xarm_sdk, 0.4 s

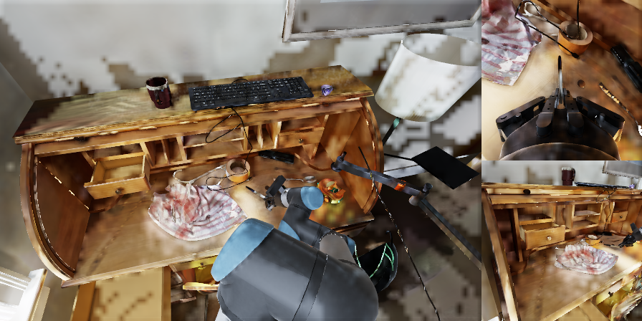R 678 -244 211, 56 29 -78, 62 -77 17, 9. Camera 177 -14 1054, 66 -14 -74, -22 -98 -1
arm.set_servo_cartesian([677.8, -244.2, 211.4, 167.9, -37.4, 46.4])
arm.set_gripper_position(88)

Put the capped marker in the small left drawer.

arm.set_servo_cartesian([672.8, -247.1, 215.8, 167.4, -37.7, 45.1])
arm.set_gripper_position(0)
